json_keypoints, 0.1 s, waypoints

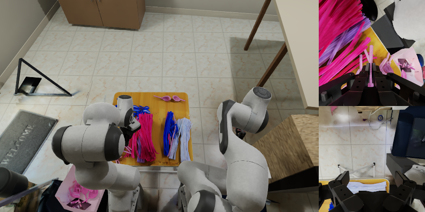R 249 -389 307, -1 2 -100, -100 2 1, 85. L 247 208 103, -45 7 -89, -71 58 40, 4. Camera -198 -19 1247, 53 2 -85, 2 -100 -1
{"right": {"points": [250.5, -391.7, 426.6, 301.6, -390.4, 306.0, 196.7, -388.2, 307.2]}, "left": {"points": [300.9, 199.9, 210.2, 238.5, 215.3, 108.1, 255.8, 201.1, 98.3]}}

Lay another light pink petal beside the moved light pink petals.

{"right": {"points": [250.2, -391.7, 426.4, 301.3, -390.4, 305.8, 196.3, -388.2, 307.1]}, "left": {"points": [335.4, 163.3, 267.6, 274.5, 177.6, 164.7, 288.6, 165.9, 156.7]}}
